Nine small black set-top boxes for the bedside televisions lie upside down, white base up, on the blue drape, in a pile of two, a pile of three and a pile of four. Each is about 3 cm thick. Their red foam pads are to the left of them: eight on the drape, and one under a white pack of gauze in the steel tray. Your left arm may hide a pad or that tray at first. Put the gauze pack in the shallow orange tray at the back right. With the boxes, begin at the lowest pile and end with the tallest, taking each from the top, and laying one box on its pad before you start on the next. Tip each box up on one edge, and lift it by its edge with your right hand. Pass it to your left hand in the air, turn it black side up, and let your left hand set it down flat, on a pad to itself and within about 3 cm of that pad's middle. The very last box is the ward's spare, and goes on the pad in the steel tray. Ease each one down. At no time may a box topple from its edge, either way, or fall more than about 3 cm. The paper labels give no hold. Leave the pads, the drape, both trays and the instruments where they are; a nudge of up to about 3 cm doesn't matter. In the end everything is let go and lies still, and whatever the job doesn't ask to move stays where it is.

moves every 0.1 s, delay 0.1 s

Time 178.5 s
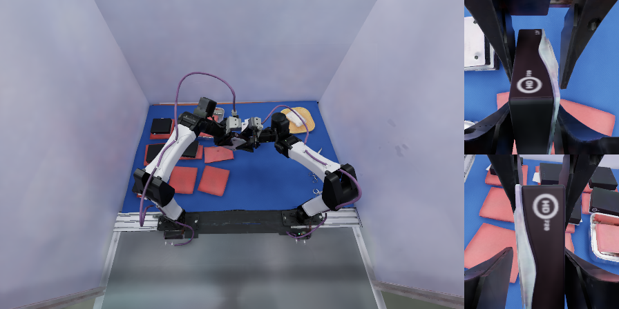C562 R506676361401512496495491599048 L504673363579561508504509400032

R520479504500503500517 L485498498
R529471503500503499516 L470498498
R534465504500503499505 L458498495
R526474504 L462498492
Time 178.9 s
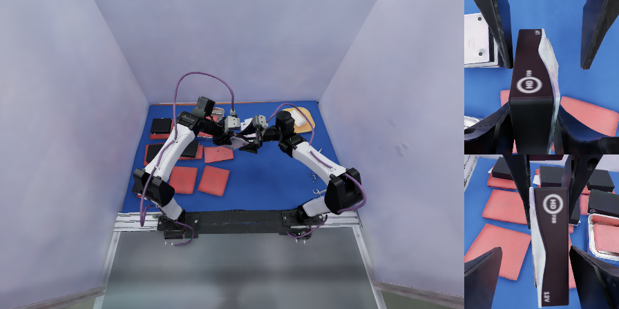C562 R510670360401511497496490599069 L501674365578561510505510401032

R519487504492505499500 L469497485503502502490
R514500505484508499500 L478497479508502506490
R516506513478513500500 L471501476513500510490
R519508519474516500500 L461505479517498514490
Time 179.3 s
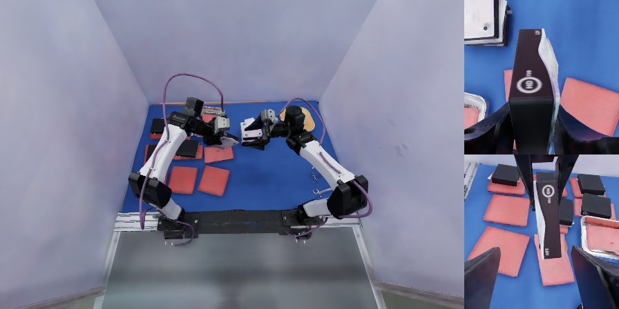C562 R516663360401510499498493600071 L490675364575564514507513401032

R516509519479514500500 L467505486515498512490
R516510523481515500500 L465508491515498511490
R516513525482515500500 L462512494515498511490
R518515528482515500500 L457517493514497512490
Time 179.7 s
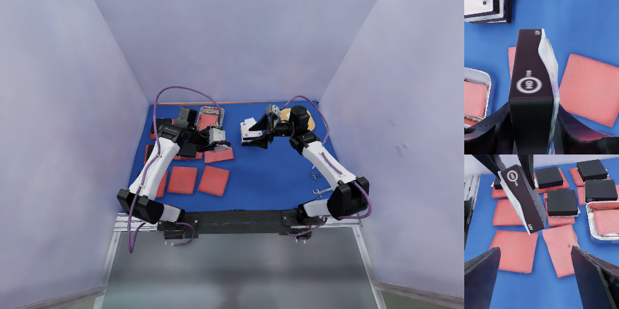C562 R520664363401510506507511599071 L482677358568570524507526404032

R520517532482516501500 L454515492515496512490
R521520534481516501500 L455513492516497512490
R521525536480516501500 L454516492516497512490
R515523531483513500500 L466511495512499510490
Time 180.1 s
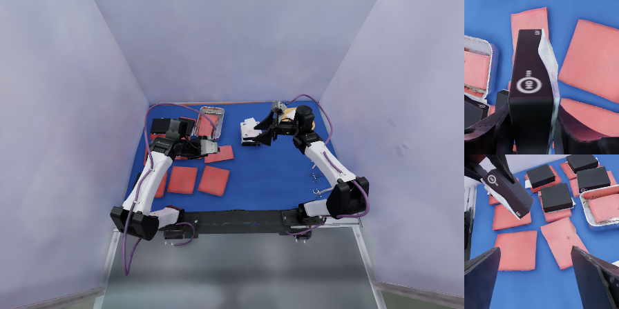C562 R526665368402509515517524596071 L469683354558573535508538408032

R516525532483513500500 L467512496512499510490
R517526533483513500500 L467514495513499510490
R522529538482514500500 L459522492513498512490
R518526533485513500500 L468514493511499510490
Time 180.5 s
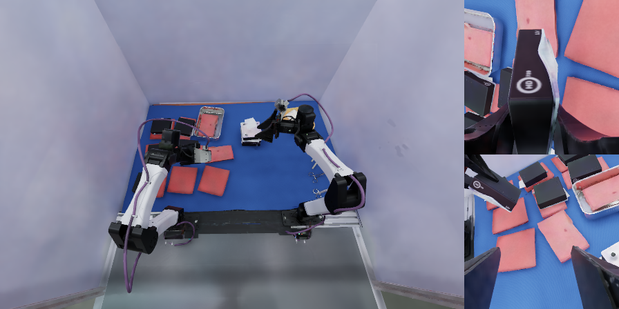C562 R530669374403511522524537590071 L459689351550574544507547412032

R519526534485513500500 L469512495512499510490
R519525535484513500500 L469516496513500511490
R522527539483514500500 L464523493513498512490
R525532544481516500500 L465525492515497514490
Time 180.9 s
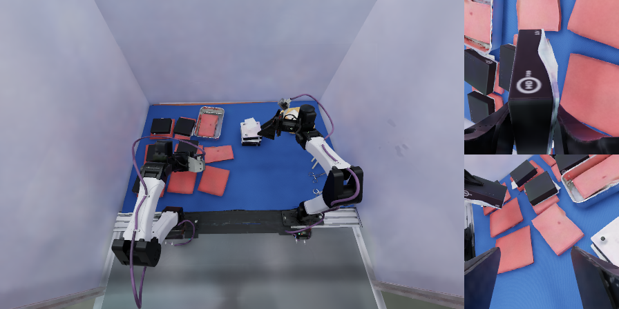C562 R534675380405513528531549582071 L450694348542573553506557418032

R526530546481517501500 L469522495517498515490
R523525541483516501500 L475519499515499514490
R523526542483516501500 L480516502514498514490
R523528543482517501500 L484512505514498513490
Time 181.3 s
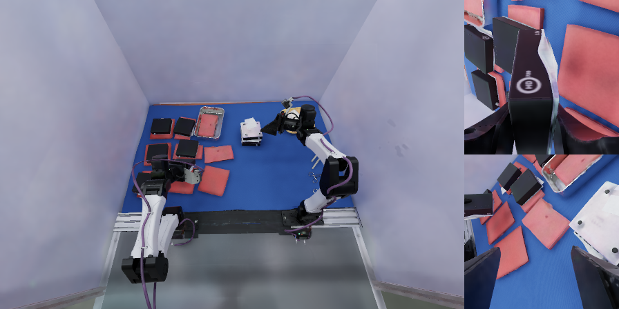C562 R540683388408518535538563567071 L441702344531570565502568426032

R521523539485515500500 L489511505511498511490
R522528540482517500500 L492518506507499508490
R521530539481517500500 L496522508503500506490
R518527533483515500500 L496520508502500504490
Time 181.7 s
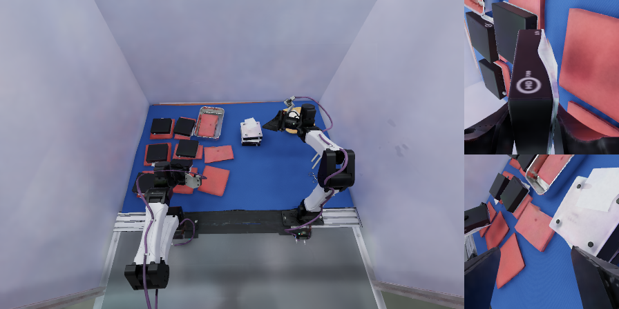C562 R544689397412522542544572554071 L438708344524566571498573432032

R516531530481516500500 L498518506500501503490
R515530527481516500500 L498512506
R514528527482516500500 L499512506
R513522523486513499500 L499510504
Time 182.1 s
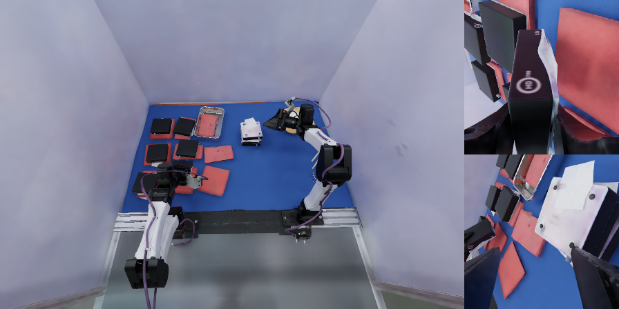C562 R546695402416527547547580538071 L438714346523567570497573431032

R511522520486512499500 L499505503
R510521518486512499500 L499501503
R509521518486512499500 L499501502
R508523516486512499500 L499502501
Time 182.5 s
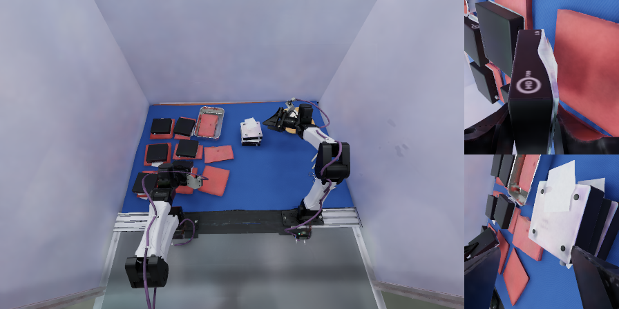C562 R547699405419532550549583527071 L438715346523567571497573432032

R507522515487511499500 L499502501
R505522514487511499500 L499503500
R504521513487511499500 L499502500
R504520512489510499500 L499502499
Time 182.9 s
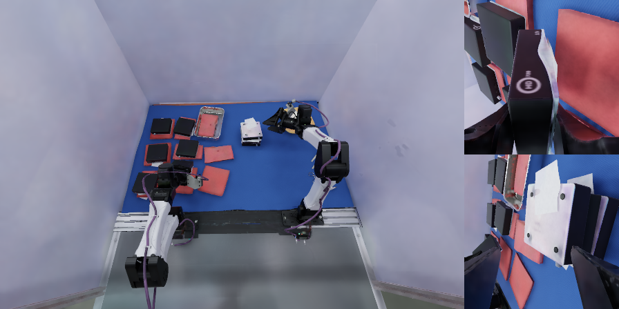C562 R548702407422536552549586515071 L438715346523567571495573432032

R503517511491508499500
R504515510493506498500
R505515510495505498500
R505514509495505498500
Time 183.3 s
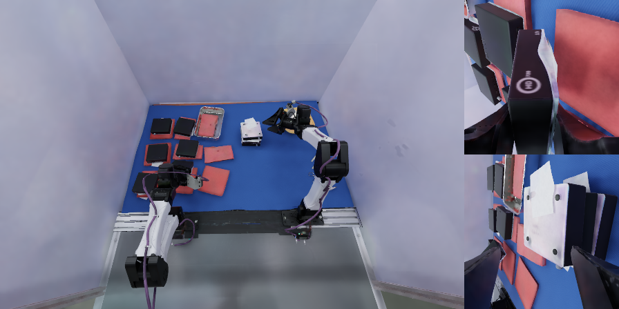C562 R548703407424537553549587509071 L438716346523567571494573432032

R505514510496504498500
R504512508496504498500
R503507506498502498500
R502501503
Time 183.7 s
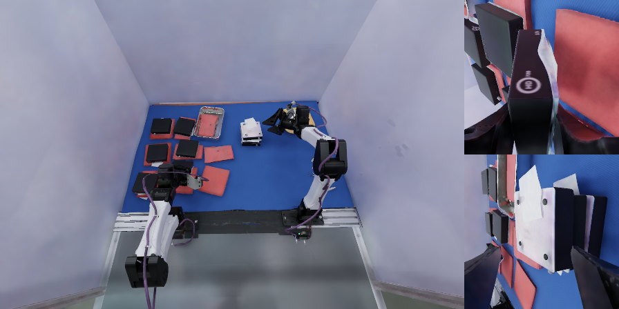C562 R549707409426541554551586504071 L438716346523567571494573432032

R501498501
hold
hold
hold
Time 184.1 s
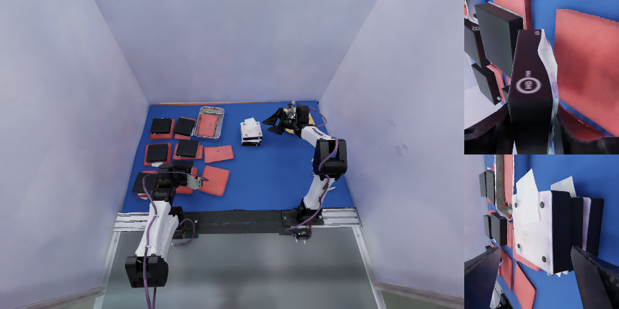C562 R549706410427542554551586503071 L438716346523567571494573432032

L500507492495500501490
L499515485490500501490
L499516481488500501514
L498513481489499501500
L498512480489500501517
L498511480490500501506
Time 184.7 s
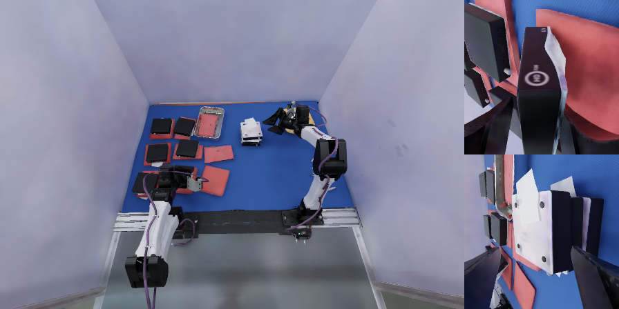C562 R549706410427542554551586503071 L438719343522573565494568427045

L498514477488500501516
L497515475487500501513
L497517474485499502519
L496517473484499502511
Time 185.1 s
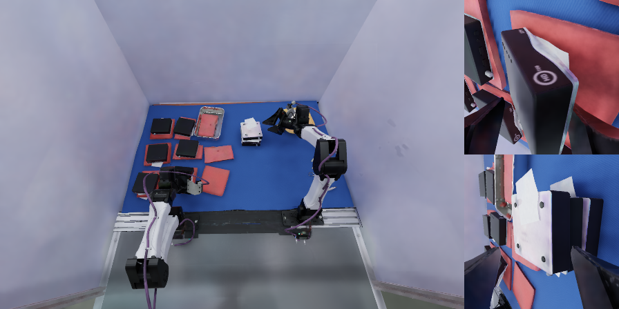C562 R549706410427542554552586504071 L438723337522578558493561421062

L497517473483499502514
L497517471482500501507
L498500477490500501505
L499481483498501500500
